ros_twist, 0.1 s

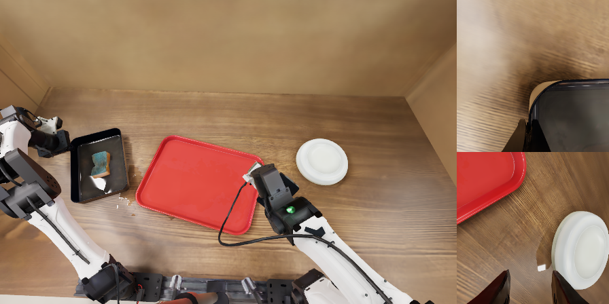R 287 -175 132, 65 -17 -74, 54 -58 61, 30. L 434 564 43, 34 -4 -94, 36 -92 17, 3. Camera 20 -43 797, 49 3 -87, 4 -100 -1

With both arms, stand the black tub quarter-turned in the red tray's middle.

right_twist: {linear: {x: -0.005, y: 0.098, z: 0.010}, angular: {x: 0.20, y: 0.10, z: -0.08}}
right_gripper: {position: 0.030}
left_twist: {linear: {x: 0.000, y: 0.000, z: 0.000}, angular: {x: 0.00, y: 0.00, z: 0.00}}
left_gripper: {position: 0.000}
